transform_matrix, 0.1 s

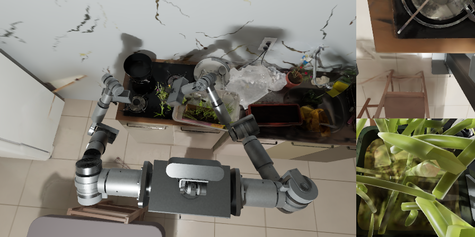R 504 158 234, 13 63 -76, 98 -21 -1, 60. L 459 423 165, -1 1 -100, -2 -100 -1, 80. Camera -9 47 1308, 33 2 -94, 8 -100 0
right matrix: 0.164 0.978 0.131 0.504 0.745 -0.210 0.633 0.158 0.646 -0.006 -0.763 0.234; gripper: 0.060
left matrix: 1.000 -0.024 -0.005 0.459 -0.024 -1.000 0.007 0.423 -0.006 -0.007 -1.000 0.165; gripper: 0.080

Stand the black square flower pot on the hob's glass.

right matrix: 0.161 0.979 0.128 0.493 0.747 -0.205 0.633 0.202 0.645 -0.006 -0.764 0.211; gripper: 0.055
